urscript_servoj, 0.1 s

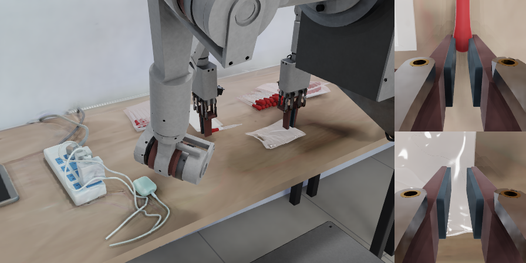R joints 119 -95 -115 -101 11 130 33, 316 -119 29, -1 1 -100, -2 -100 -1, 12. L joints -108 -96 143 -110 -16 122 32, 388 115 45, -1 -7 -100, -100 6 1, 9. Camera -372 612 569, 74 -45 -50, -53 -85 -1
servoj([2.0812, -1.6630, -2.0157, -1.7660, 0.1944, 2.2606, 0.5813]) # right
rq_move(215) # right
servoj([-1.8782, -1.6734, 2.4950, -1.9275, -0.2793, 2.1285, 0.5556]) # left
rq_move(225) # left

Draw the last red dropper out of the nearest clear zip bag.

servoj([-1.9329, -1.7025, 2.4931, -1.8172, -0.2958, 2.0747, 0.4235]) # left
rq_move(243) # left
